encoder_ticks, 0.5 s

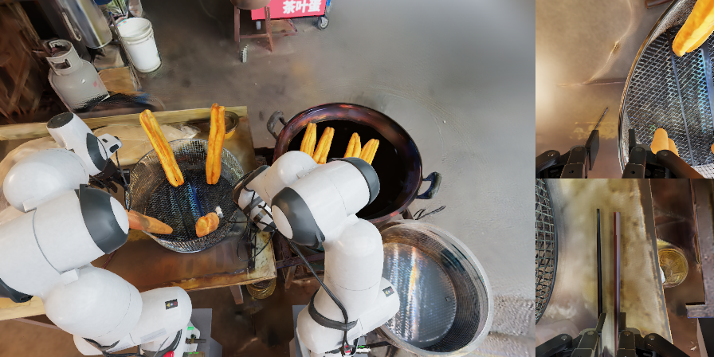R joints 22 20 9 -147 78 165 -44, 367 -33 24, 2 34 -94, -5 -94 -34, 16. L joints 14 0 11 -134 -4 132 20, 455 445 219, 0 -7 -100, 13 -99 7, 35. Camera -116 -41 1182, 53 -3 -85, -3 -100 2
2301,2270,2148,375,2934,3930,1553,16,2204,2043,2173,524,2001,3545,2274,35

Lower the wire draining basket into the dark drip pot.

2291,2039,2066,279,2597,3814,1831,18,2204,2043,2173,524,2001,3545,2274,35
